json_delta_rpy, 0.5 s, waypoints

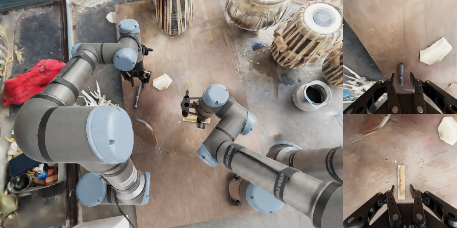R 314 -96 48, 1 8 -100, 100 -8 0, 49. L 470 198 51, -34 4 -94, -13 -99 0, 50. Camera 82 -3 968, 26 4 -97, 3 -100 -3

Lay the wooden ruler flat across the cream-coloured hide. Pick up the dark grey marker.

{"right": {"position": {"x": 0.0, "y": 3.3, "z": -32.4}, "rotation": {"roll": 0.0, "pitch": 0.0, "yaw": -0.5}, "grip": 0.53}, "left": {"position": {"x": -3.4, "y": 1.9, "z": -36.2}, "rotation": {"roll": 0.0, "pitch": 0.0, "yaw": 0.2}, "grip": 0.39}}
